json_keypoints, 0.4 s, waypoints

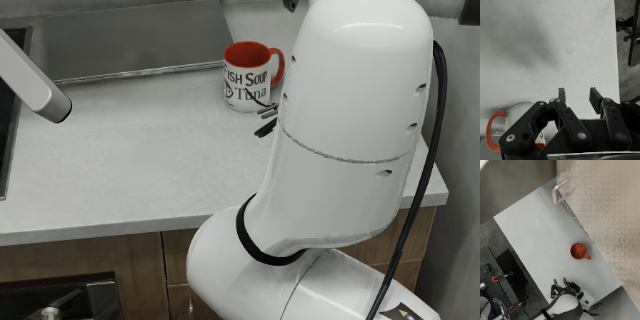R 487 -84 266, -3 53 -85, -87 40 29, 40. Camera -404 100 990, 74 -7 -67, -9 -100 0
{"arm": {"points": [491.1, -147.9, 367.2, 512.9, -95.9, 257.1, 461.2, -71.8, 274.4]}}

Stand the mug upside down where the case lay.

{"arm": {"points": [552.7, -153.9, 380.2, 570.0, -99.2, 270.7, 513.5, -85.5, 285.0]}}
